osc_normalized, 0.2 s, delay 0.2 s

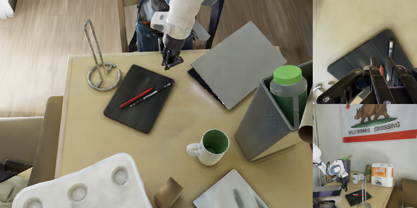R 666 63 98, 15 -16 -98, 79 61 2, 19. Camera 1281 112 974, -45 -6 -89, -14 99 0

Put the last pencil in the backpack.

[0.041, 0.001, -0.034, -0.018, -0.011, 0.012, 0.56]
